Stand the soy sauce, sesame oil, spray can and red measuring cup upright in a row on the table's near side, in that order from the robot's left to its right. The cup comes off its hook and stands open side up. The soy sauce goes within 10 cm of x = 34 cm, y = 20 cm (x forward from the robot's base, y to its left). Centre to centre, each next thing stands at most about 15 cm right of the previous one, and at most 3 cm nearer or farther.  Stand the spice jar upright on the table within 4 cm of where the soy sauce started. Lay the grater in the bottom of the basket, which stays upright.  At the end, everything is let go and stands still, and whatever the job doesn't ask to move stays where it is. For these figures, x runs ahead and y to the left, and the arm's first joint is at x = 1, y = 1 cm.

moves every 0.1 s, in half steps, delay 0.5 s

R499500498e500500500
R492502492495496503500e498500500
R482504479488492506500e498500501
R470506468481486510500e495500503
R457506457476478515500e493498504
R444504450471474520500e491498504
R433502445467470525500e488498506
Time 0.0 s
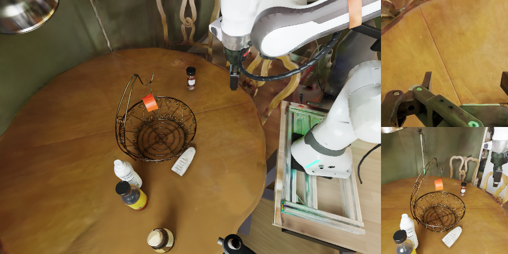C557 R539619379517598513485516402088e634513330

R423498443466466531500e486498507
R415492443467464537500e484498509
R408484446468464542500e484498509
R405478451471466545500e481498510
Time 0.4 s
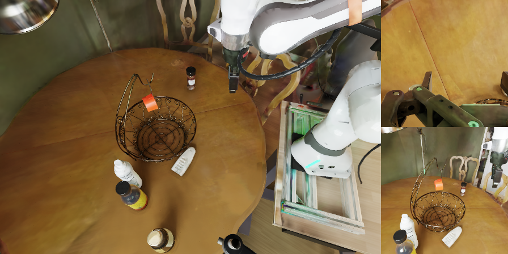C557 R536620374513599505490506401088e634513330

R403472459474466549500e481498510
R401466469478468552500e479496511
R401462477481470553500e477496511
R402460487487474555500e476496513
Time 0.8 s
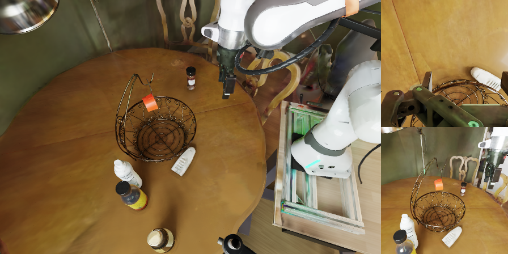C557 R526620365498599488505488401088e633513331

R406460499491478555500e476498513
R412460508496482554500e476498513
R420462516500484551500e478498513
R427462524505488548500e478498513
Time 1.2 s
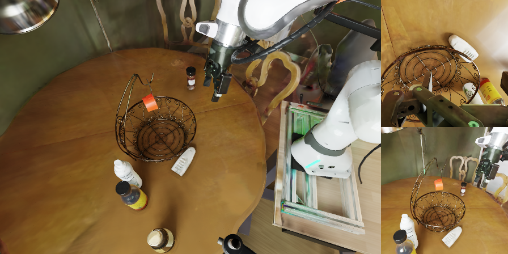C557 R513616357478593472524478406088e631513331

R434466526507492543500e481498512
R442470528509494539500e481498512
R450474527509496533500e483498510
R459480527510498527500e483498510
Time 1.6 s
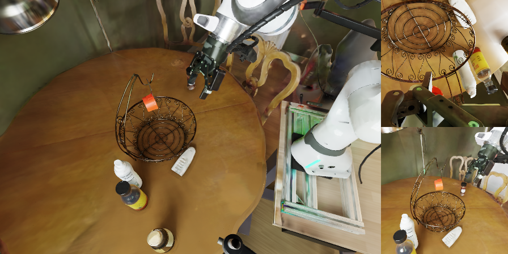C557 R501610355457583463539480410088e629513332

R465484525509498523500e486498509
R473486520509498516500e488500507
R478490513506498512500e490500508
R483492512504500507500
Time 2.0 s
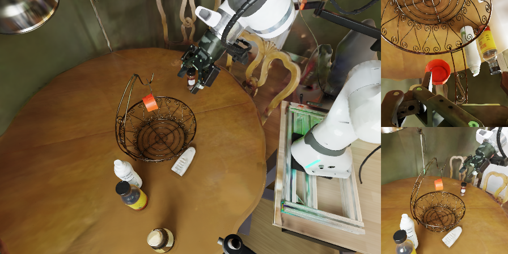C557 R493606358442573463545490411088e628512333

R483494510504500507500
R486494509505500505500
R486494509505498505500
R488496507
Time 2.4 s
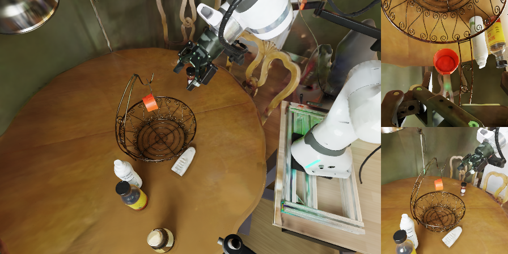C557 R490604360436568464546497411088e627512333

R490498506
R495500503
hold
hold
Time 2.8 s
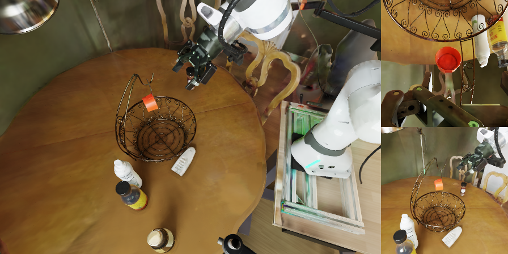C557 R489604361435568465546499411088e626512334

hold
hold
R489508495498502500493
R478516491498502500493
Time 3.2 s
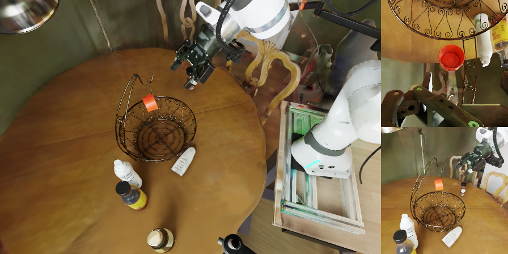C557 R488604362434567466547500412088e625512334

R464528487500502500495
R454536485
R448542484
R446544483
R446544483
R446542483
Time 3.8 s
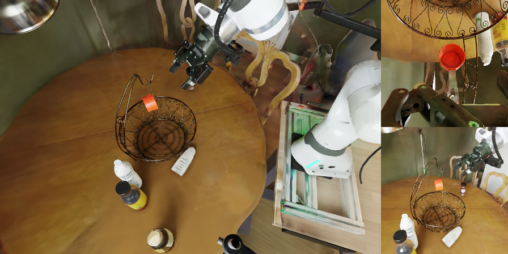C557 R487604361434567466546500411081e624512335

R446542483
R446540483
R460530487
R464526487
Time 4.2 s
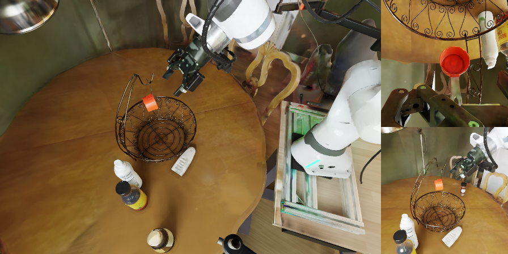C557 R480610358434566466546500411082e616512337

R468522488
R470520489
R476516490
R478514491
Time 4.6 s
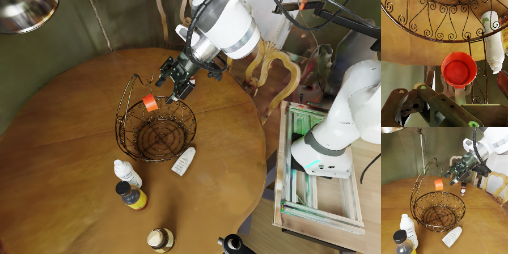C557 R474616356434567466546500411082e608513339

R479512491
R479510491
R481510492
R481512492
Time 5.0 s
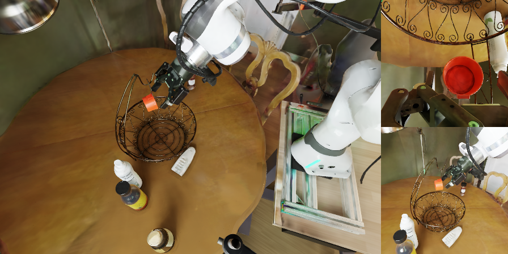C557 R470620354434567466546500411082e602514339

R483510492
R487506493
R491502494
R495498495
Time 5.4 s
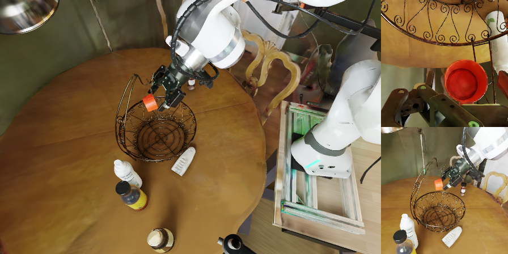C557 R467622354434567466546500411082e599515340

R497496495
R497496497
hold
hold
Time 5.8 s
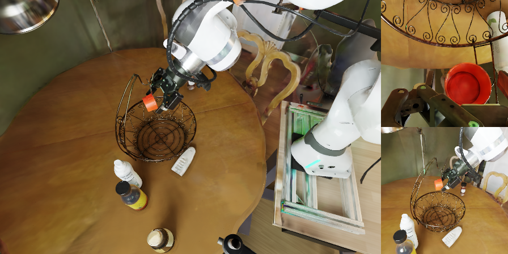C557 R466623353434567466546500411082e597516340

R501500504
R501500504
hold
hold
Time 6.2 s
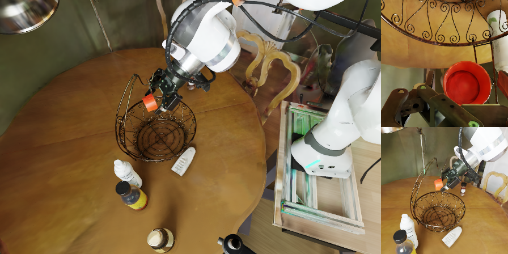C557 R465623352434567466546500411082e597516340

hold
hold
hold
R500500498498500500460
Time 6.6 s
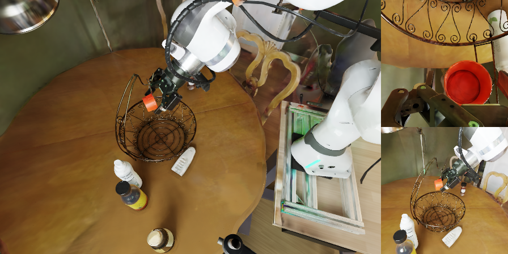C557 R465623352434567466546501411082e597516340

R502500499498500500460
R502500499498500500460
R502500499498500500460
R500500498498500500460
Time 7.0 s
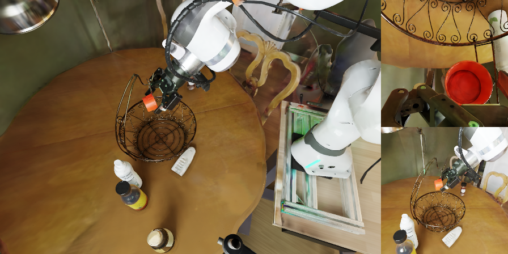C557 R465623353434567467546501411082e597516340

R500500498498500500460
R500500498498500500460
R500500498498500500460
hold
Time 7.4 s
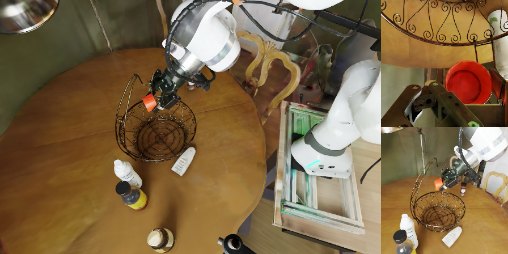C557 R465623353434567467546501411057e597516340

hold
hold
hold
hold
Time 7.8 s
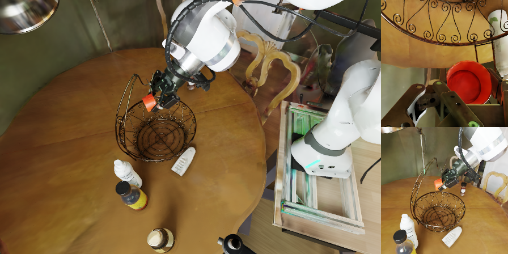C557 R465623353434567466546500411054e597516340

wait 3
R503500503502500499490
R505498505503500495490
R506496510504500493490
R509494512506500491490
R511494515506500491490
R513494515508500492490
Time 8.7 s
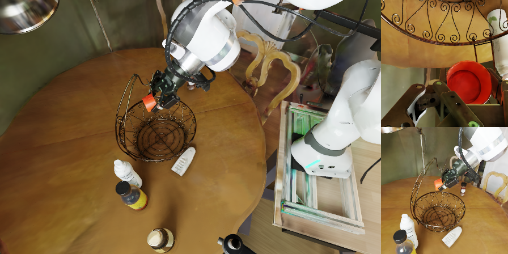C557 R465623352434567466545500411054e597516340

R515494516508500494490
R515494516508502494490
R517492516508502494490
R519492517508502492490
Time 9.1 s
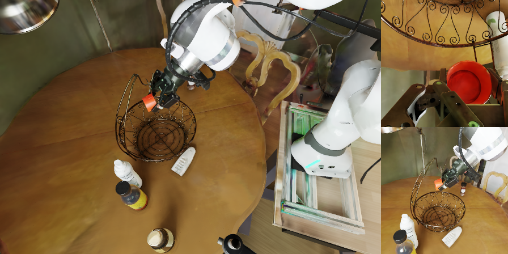C557 R465623353436569466546499411054e597516340

R518490519508502492490
R520488521508502494490
R520488521508502494490
R520486519508502494490
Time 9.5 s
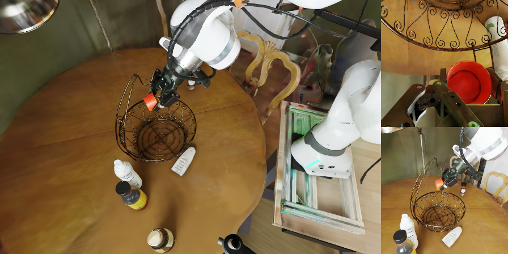C557 R466623354439572467546498411054e597516340

R522484520508502494490
R523482518508502494490
R523482516507500496490
R523482516507500496490
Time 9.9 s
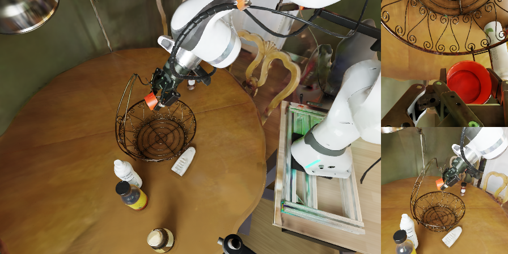C557 R467623355442575468546498411054e597516340

R524482514507500496490
R524482514506500493490
R524480512506500493490
R524480512506500493490
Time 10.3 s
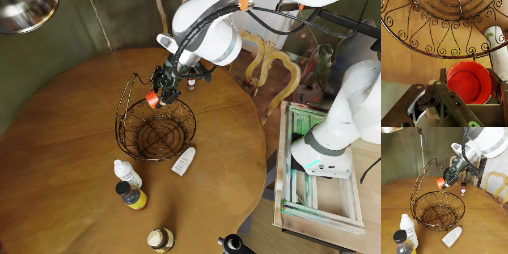C557 R468623356444577470545498411054e598515340

R524478512506500493490
R524478512506500493490
R524478512506500493490
R522478509506500493490
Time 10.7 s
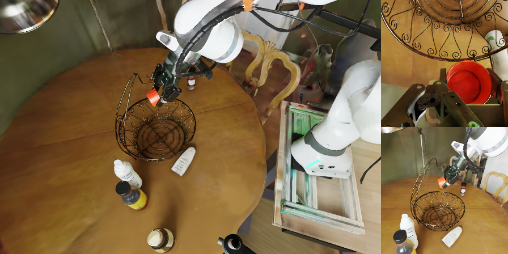C557 R469622358446579472545499411054e599515340

R522478509506500493490
R522478509505498495490
R522478509505498495490
R522478511506498493490
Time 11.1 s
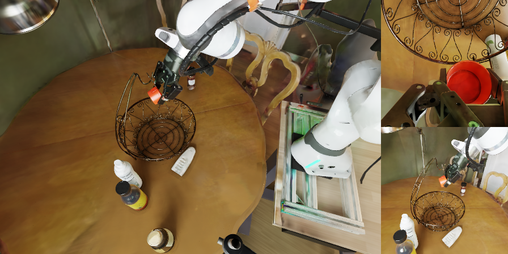C557 R471621359449582473545499411054e601515340

R522476511506500493490
R522474511506500491490
R520472511506500493490
R518472512505500495490
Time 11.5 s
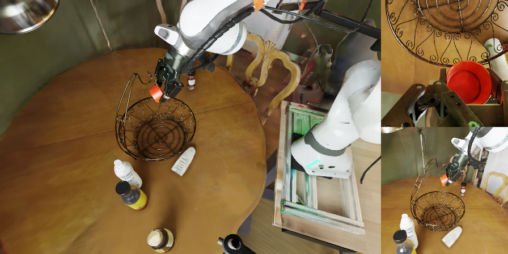C557 R472619360452584475545499411054e602514340

R515472514
R514472511
R510476509
R509478506
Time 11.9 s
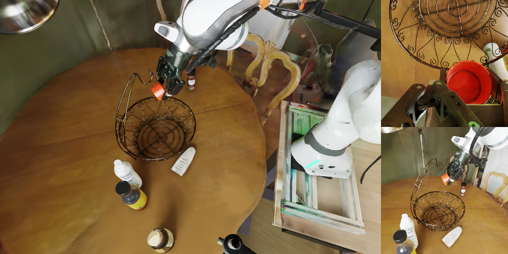C557 R474618362455586476545499411054e604514340

R507482504
R507484504
R507484504
R507484504
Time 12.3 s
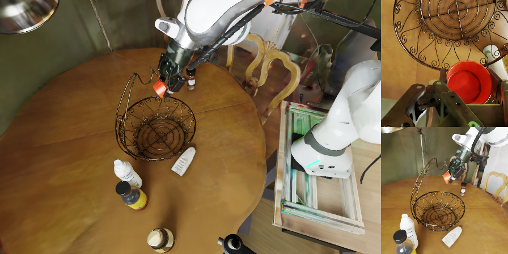C557 R476616363457587477545499411054e605514339

R505486503
R504490501
R502496499
hold
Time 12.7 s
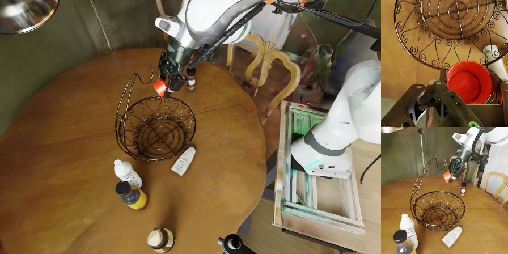C557 R476616363457587477545499411054e606514339

R500504498
R500504498
R500504498
R500504498
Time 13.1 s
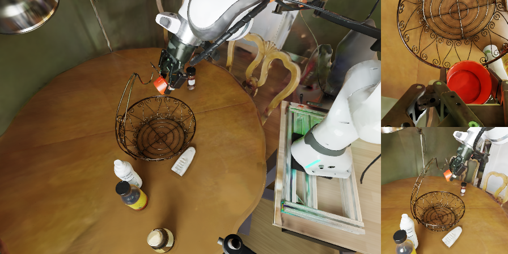C557 R477614364457587478545500411054e607513339

R500504498
hold
hold
hold
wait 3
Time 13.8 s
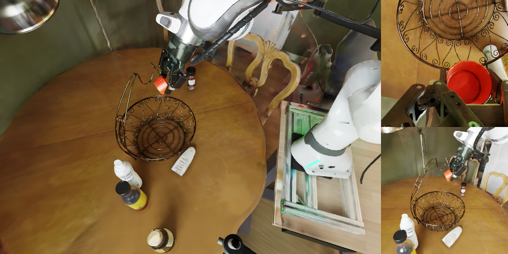C557 R477614364457587478545500411054e607513339

hold
R510502517500500498490
R525502533501500496490
R545512545508496483490
R562518551513494470490
R574528546516494465490
R574530542516494465490
R574536536516494469490
R575540532513494470490
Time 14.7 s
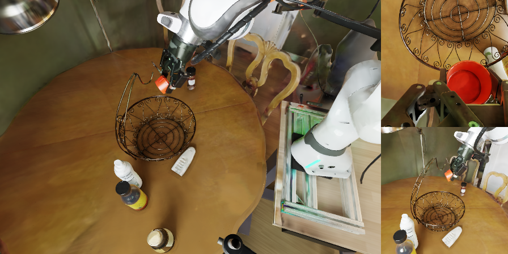C557 R478615366458588479545500411054e608513339

R578548528513494472490
R580552527512494474490
R580554527512496476490
R580554525512496476490
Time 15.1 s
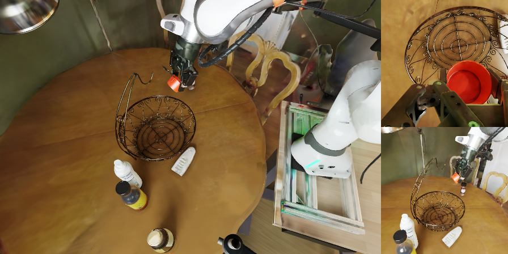C557 R489620373474596486548500412054e608513340

R581552523514496476490
R579552523514494476490
R579552521514494476490
R579552521514494475490
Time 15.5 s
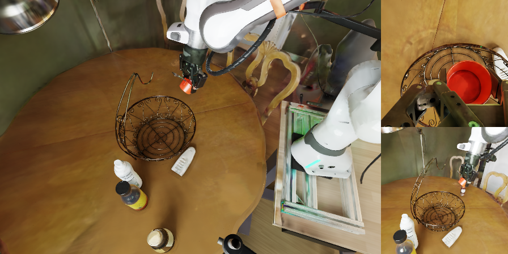C557 R500627377488599493551500414054e608513340

R580552519514494475490
R578552518514494475490
R578554518514494475490
R578554518516494475490
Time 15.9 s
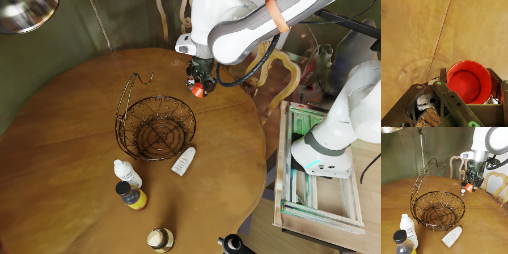C557 R511636381500600500554500416054e608513341

R578554518516494475490
R578554518516494475490
R578556516516494475490
R576556516518494475490
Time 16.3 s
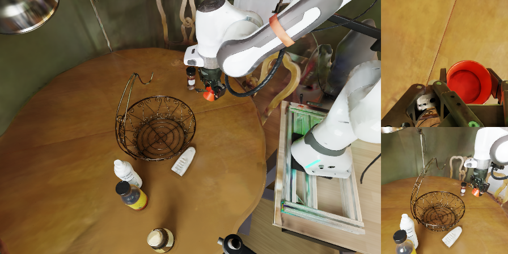C557 R523643384513599508557500418054e608513341

R576558516518494475490
R574560515518494475490
R568564516518492474490
R562566515518492475490
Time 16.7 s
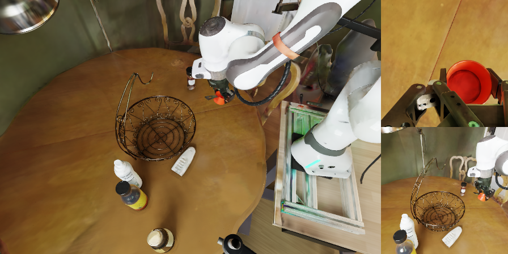C557 R535651386524595518560500420054e606514342

R543552510515494481490
R531552507512496484490
R521548507509496488490
R515546506509496490490
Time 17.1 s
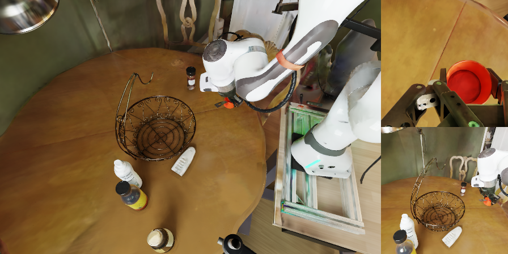C557 R546659389534590528563500423054e602515343

R512542503506496491490
R502540500504498493490
R494534499
R488532499
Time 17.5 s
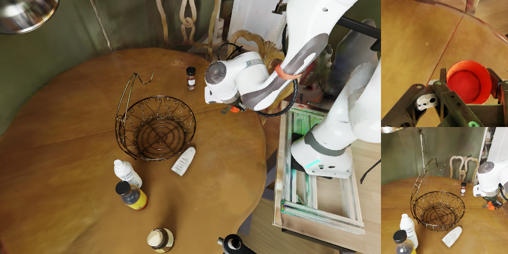C557 R554667390541583537566500425054e595517346

R486530499
R486530499
R486530499
R486526497
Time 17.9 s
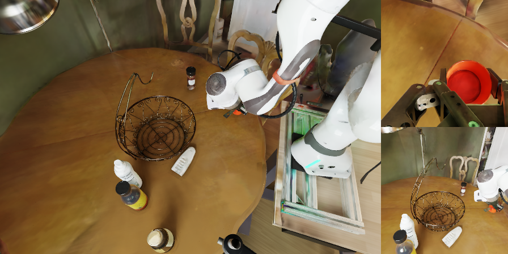C557 R557672391544580540568500426054e590519348

R486522499
R486516499
R486512499
R488510499
